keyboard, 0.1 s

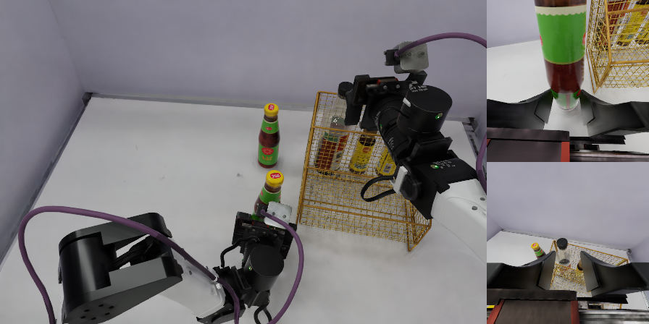R 226 463 549, -11 5 99, 99 0 11, 54. L 41 707 425, 17 12 98, 98 11 -18, 53. Camera 777, 0 77 64, 100 0 0

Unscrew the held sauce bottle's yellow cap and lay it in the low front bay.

L> d9 f3 s9 e1 x40
